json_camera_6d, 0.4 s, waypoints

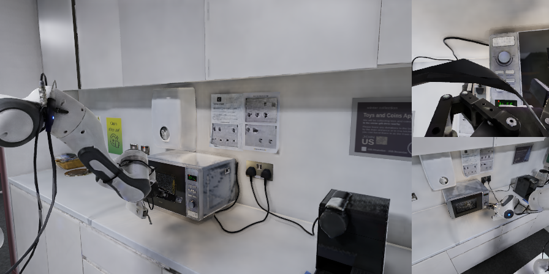R -128 250 1100, 67 39 63, -65 -10 76, 88. Camera 551, -1 -99 -13
{"arm": {"position": [-0.128, 0.250, 1.100], "rotation": [-0.358, 0.915, -0.187, -0.646, -0.099, 0.756], "gripper": 0.088}}

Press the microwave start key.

{"arm": {"position": [-0.127, 0.248, 1.103], "rotation": [-0.355, 0.916, -0.188, -0.651, -0.098, 0.753], "gripper": 0.088}}
